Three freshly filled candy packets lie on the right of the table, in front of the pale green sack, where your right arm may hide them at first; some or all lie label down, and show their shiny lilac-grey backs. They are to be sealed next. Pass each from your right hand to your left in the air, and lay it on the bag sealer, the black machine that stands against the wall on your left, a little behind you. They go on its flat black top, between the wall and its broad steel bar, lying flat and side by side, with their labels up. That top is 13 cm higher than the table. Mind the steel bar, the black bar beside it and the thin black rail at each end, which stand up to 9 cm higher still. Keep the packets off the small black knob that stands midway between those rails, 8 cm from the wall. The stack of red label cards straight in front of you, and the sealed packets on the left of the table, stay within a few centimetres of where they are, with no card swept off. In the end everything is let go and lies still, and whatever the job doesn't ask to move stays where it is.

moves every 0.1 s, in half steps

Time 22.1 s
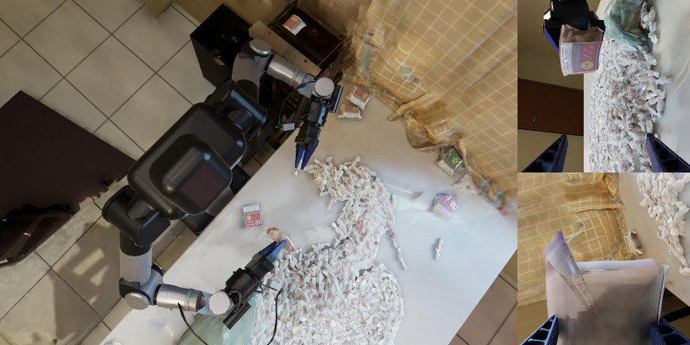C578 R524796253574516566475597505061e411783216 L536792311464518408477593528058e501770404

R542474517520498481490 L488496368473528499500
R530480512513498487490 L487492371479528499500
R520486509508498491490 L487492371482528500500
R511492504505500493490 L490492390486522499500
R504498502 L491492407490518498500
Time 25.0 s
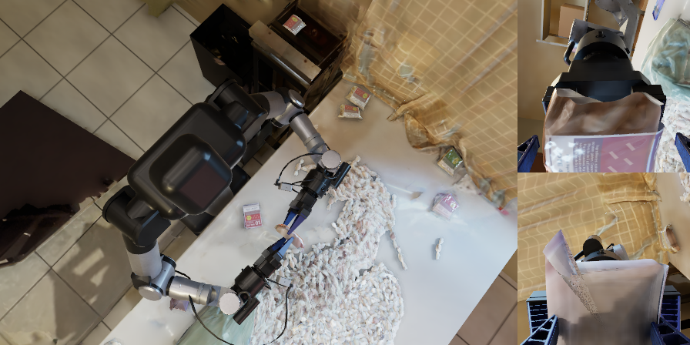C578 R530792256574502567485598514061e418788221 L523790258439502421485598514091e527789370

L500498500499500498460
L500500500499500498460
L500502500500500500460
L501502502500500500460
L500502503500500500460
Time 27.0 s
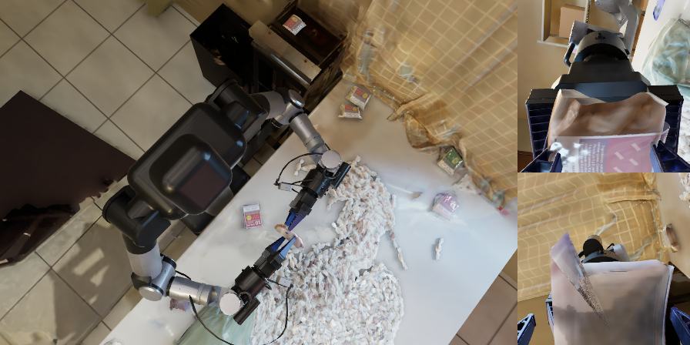C578 R530792255573502568484598514097e418788220 L523790258439502421485598514058e526789371

hold
R484500487 L507500512
R468502474497500500500 L515500521
R448504455489500499500 L528498547500494497490
R429506447483498501500 L533496569502490496490
R421510448470496501500 L531492598504486492490
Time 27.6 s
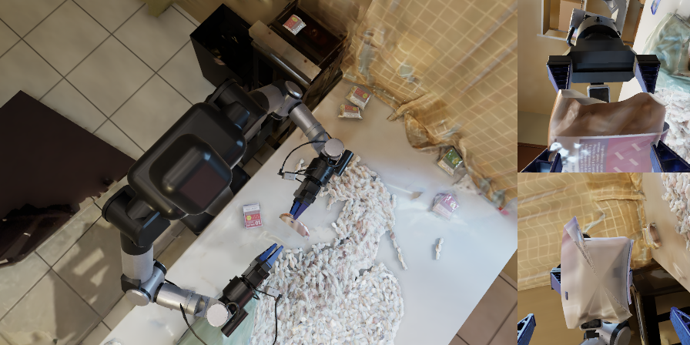C578 R520792248573507568484598507097e410785217 L527790267442503419485598514058e525787377

R418514456462494500500 L531488617504482489490
R419518461457494501500 L527488625507478489490
R418522463454494504500 L523488626511476491490
R420526465457496507500 L518488627516474492490
R420530462459498510500e433458500 L518486627519472492490
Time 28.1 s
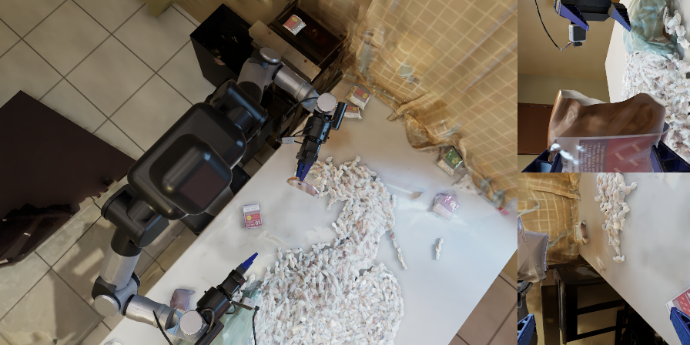C578 R497799236568539562481591464097e391771211 L535786302462515409490597520058e504771403

R422536461460502514500e435458506 L516486627523472494490
R423538460464506516500 L515488629526470494490
R426542460471508521500 L513488629530470496490
R427546459473512524500 L513488629533468496490
R431548456476516527500 L511488628536468497490
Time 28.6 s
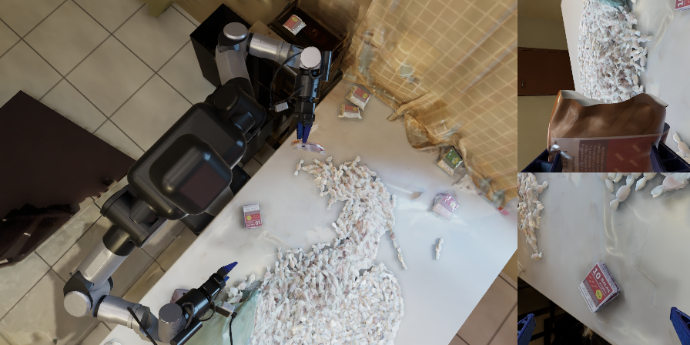C578 R477811224561567542461571442097e376758213 L538783335488541409485590542058e480752412

R429548457481520531500 L510488629537468501490e424414502
R432544458484524531500 L509490632537468501490e435416496
R435544458487526531500 L511492633540466501490
R435540458491528533500 L511492633541466503490
R435536455494532533500 L509492635539468504490
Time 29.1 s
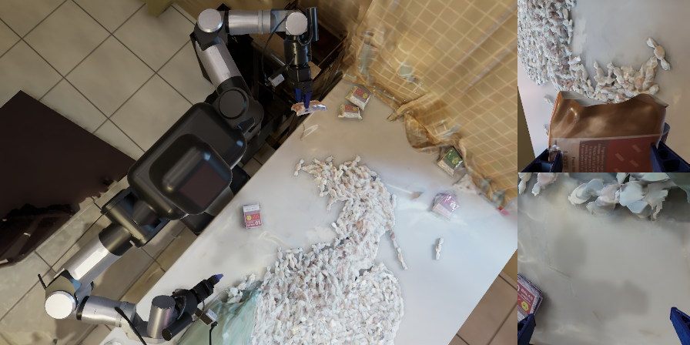C578 R460822213544588519429547449097e370745214 L541780369511569429468570563058e466733411

R436530454497536531500e496476498 L509494635539470504490
R435526455500538531500e499482498 L509496635538472505490
R432522452501540533500 L509496635536472506490
R431520450503542532500 L511496633538472508490
R430512452506546529500 L512498632538476508490
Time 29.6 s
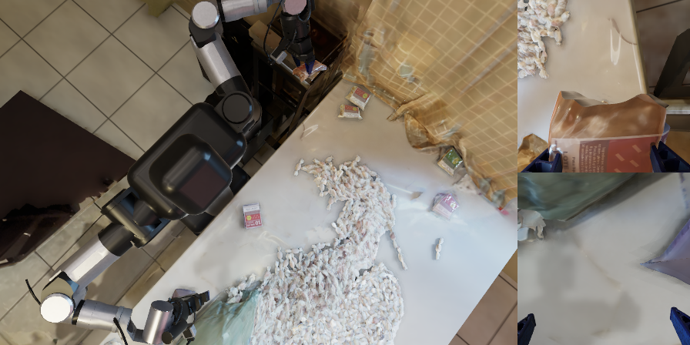C578 R444828202524597508406526477097e371739213 L543780401520588457449547572058e464720409

R428508450508548529500 L512500632536478509490
R427510449510550528500 L512502632532478510490
R428514450509552526500 L512504632530480512490
R449530466505536519500 L512506632531482513490
R469546481504522512500 L512506632530484514490
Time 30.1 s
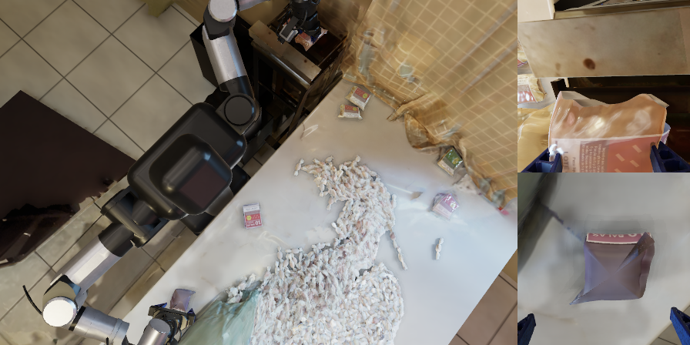C578 R426833190504599510402502521097e373738211 L547781438514599492432515571058e477712410

R486544496502512506500 L510506613526486513490
R496534501 L509506596520488509490
R503516500 L506504567514492507490
R503504500 L504502549509492505490
L500502526507496502490
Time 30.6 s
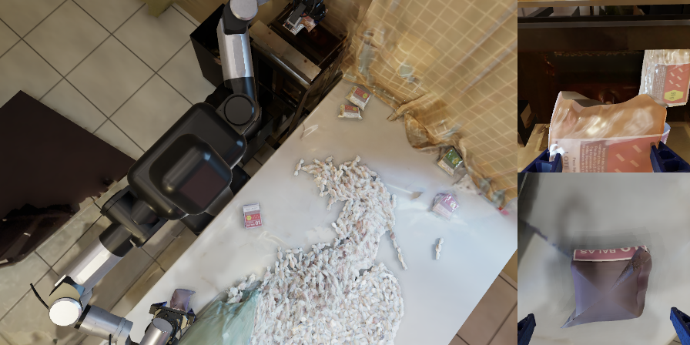C578 R425839189502599510403500524097e374743211 L549782457507599507426500567058e489711411

L499502508
hold
hold
L497500503
L497500503
L498500501
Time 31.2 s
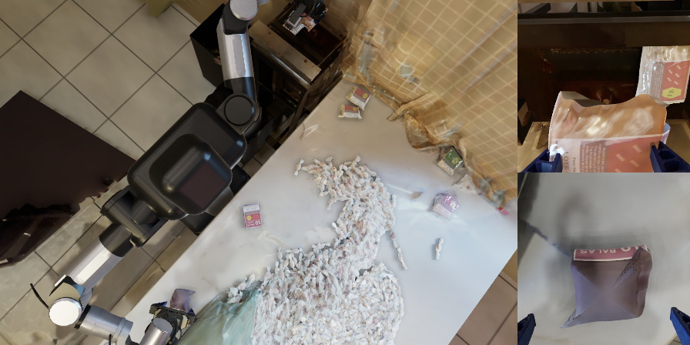C578 R425839190502599510403500524097e374743211 L549783457507599508425500567058e489713412

L498500501
hold
R495516504 L516520495488500489490
R492532506 L533542486478502479490
R488546510 L548568479468500470490
R489552509 L560584472461500462490
R495544507 L550598469474498475490
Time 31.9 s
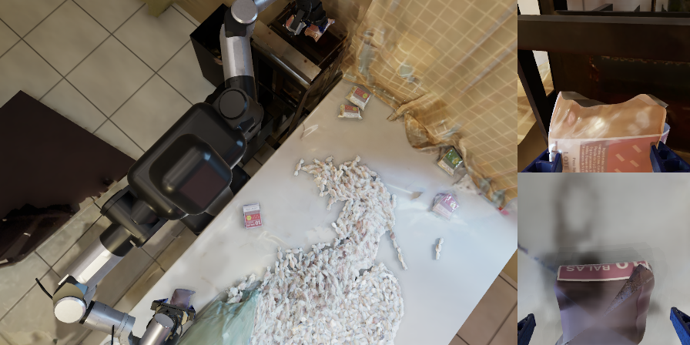C578 R423848191502599510403500524097e373749212 L559798453529595486430531564058e490727415

R498534504 L539604468488498489490
R501524502 L527586467495502497490
R500516503 L517568473
R500508500 L512544483
L508530488
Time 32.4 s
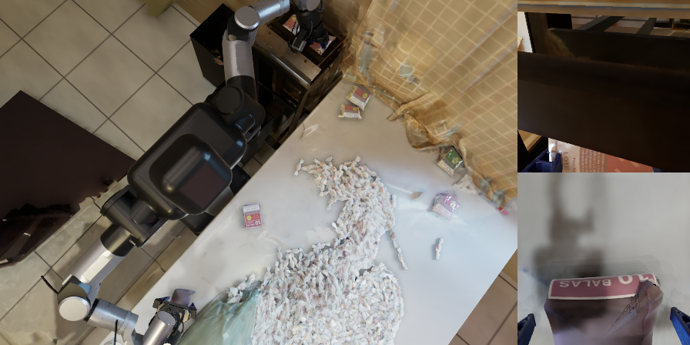C578 R424853192502599510403500524097e374752213 L564815447532593483430535563058e490738416

L506512495
L503504497
hold
hold
R500500500502500499460 L502500499500500500514
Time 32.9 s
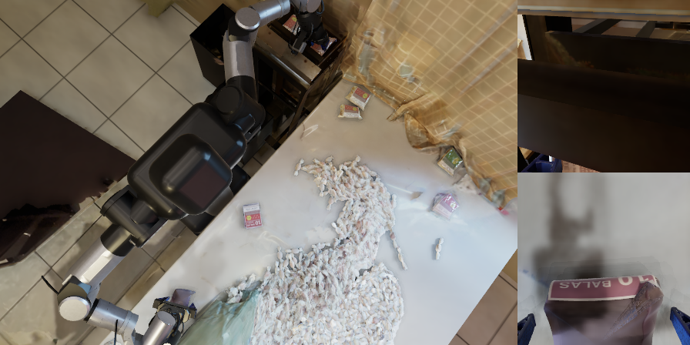C578 R424853192502599510403500524090e374752213 L564817447532593482431536563059e491739415

R500500500502500499460 L502500499500500500512
R500500500500502500460 L502500499499500498509
R500500500500500500460
R500498500500500500460
R500500500500500500460
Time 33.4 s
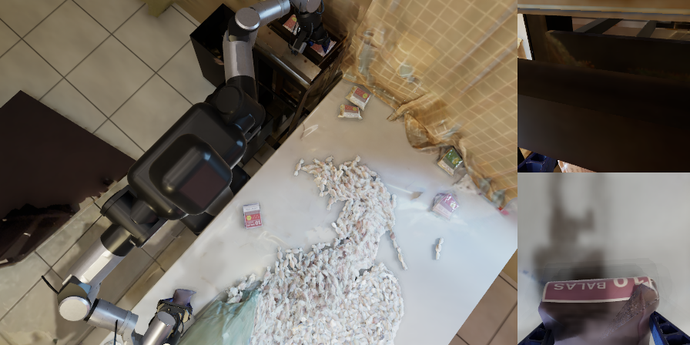C578 R424853192503599510403500524065e374752213 L565817447532593482431536562069e491738415

hold
L494484502
L489468506
L482444512
L476426515
R500486500 L467400507498500501500
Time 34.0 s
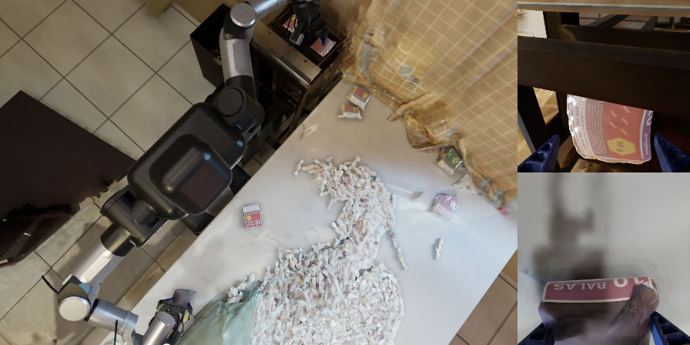C578 R424853192503599510403500524065e374751213 L560804448532593481431537562069e487732415

R500474500 L461384496496500501500
R506450501499496496490 L467406450484498500500
R511434507501494494490 L475436407474496500500
R535426515497482487490 L487466379470502501500
R556424527497472477490 L490484371467506501500
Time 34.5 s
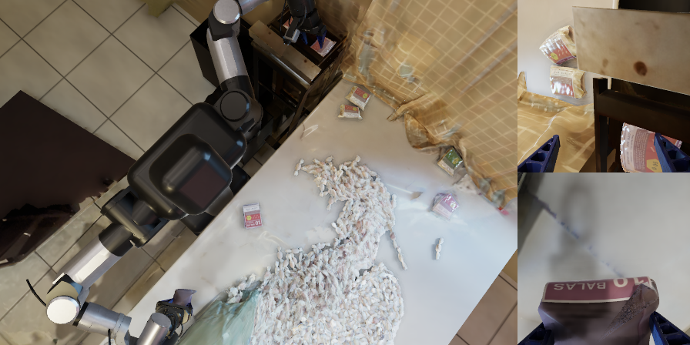C578 R429838194510599511402508515065e371742212 L554786428532587463429548552069e477725413

R573440539497466468490 L491494365466510499500
R582456544498462466490 L492496367467514498500
R587460550501462463490 L491498365469518497500
R589460549502466462490 L488502365469520497500
R588460547505468462490 L488504365469524497500
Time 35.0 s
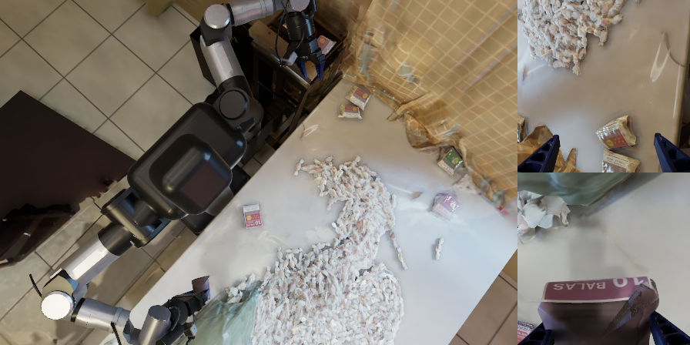C578 R448827205534592518408537486065e369742214 L551785397528573437436563545069e471730413

R589458549508468462490 L488504365468526495500e504554502
R587460550509470464490e520564499 L488506365468528495500e513560503
R586462548512472464490e529570497 L485506365468532495500
R587460550514474463490 L485506365468532495500
R586462548515476465490 L485506365469532497500
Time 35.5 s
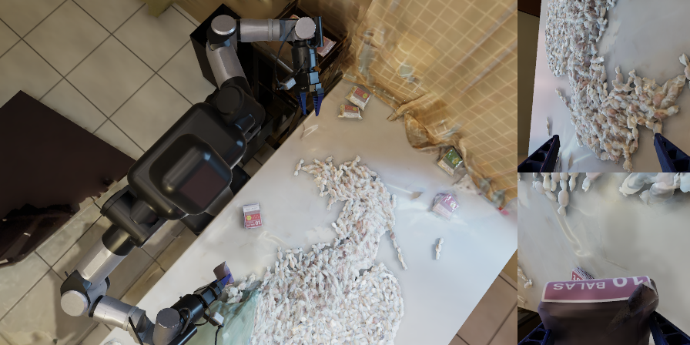C578 R474816220557571541436570468065e377759214 L548786358508548412452579538069e476747413

R586462551516478466490 L484506366471536496500
R586462551517478468490 L482506367469536494500
R584462553522478469490 L481506366471536496500
R586462551523480471490 L479506367472536494500
R586464551523484474490 L478506368475536495500
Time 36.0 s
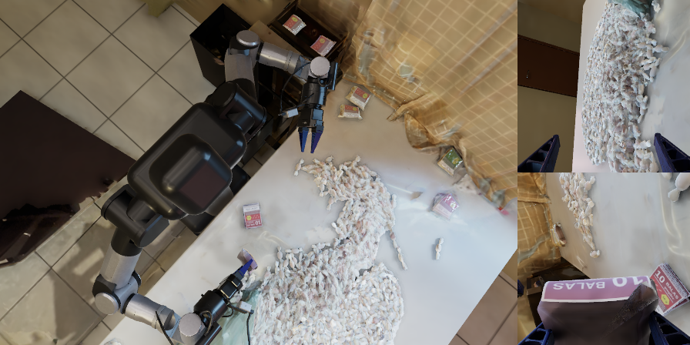C578 R496806234564543563465590473065e395775213 L543788324480524405467590529069e493763409

R584464553524484475490 L478506368473536496500
R583464554528486480490 L478506368475536495500
R584464553530488483490 L476506370478534495500e599556435
R584466553531490487490 L475504371481532495500e596550424
R584466553535492492490 L475504371483532495500
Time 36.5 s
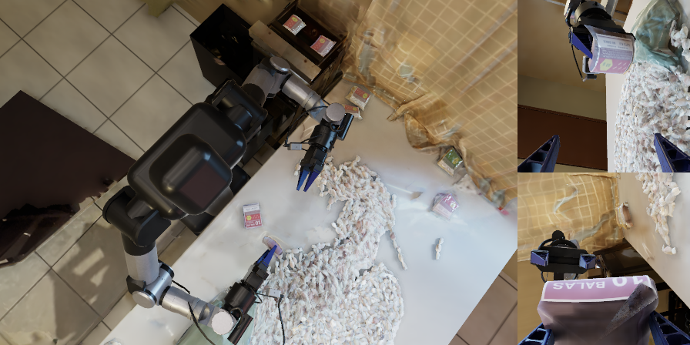C578 R518796248561514578483598496065e418784216 L537790290452506412479596519069e516778394

R572472544530494496490e588520532 L479502388485526494500
R560478536526494497490 L481500407488520495500
R542482523519496498490 L487502436493514498500
R530488517513498500490 L489500455494510499500
R515494509506500501490 L495502478
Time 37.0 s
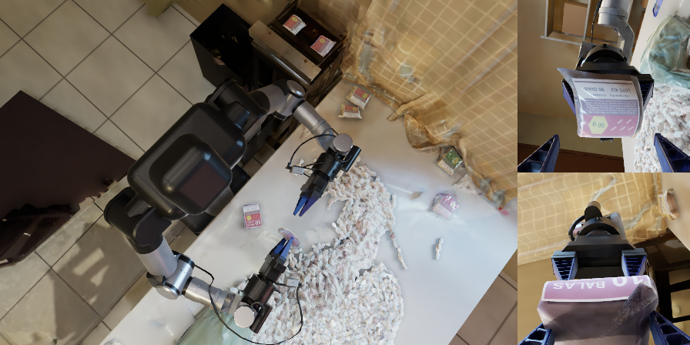C578 R530792256559498581485598514065e433787222 L533789272440501420484598513069e527785377

R505496503 L498502494
hold
hold
hold
L490504485502500499530
L482506471502500499530
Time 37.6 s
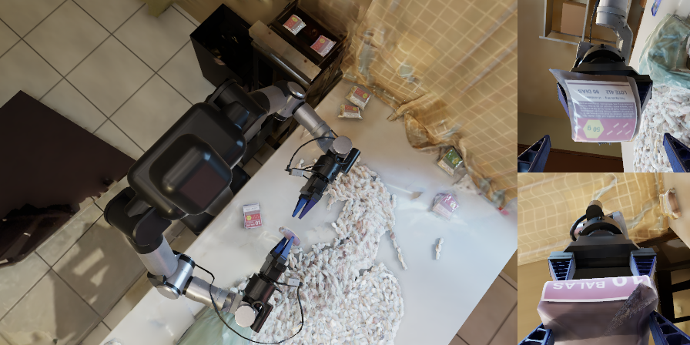C578 R530792256559498581485598514065e434787222 L532790270440502420484598514089e527786375

L467500457500502497516
L461500449
L463498455
L471500464
L480500475
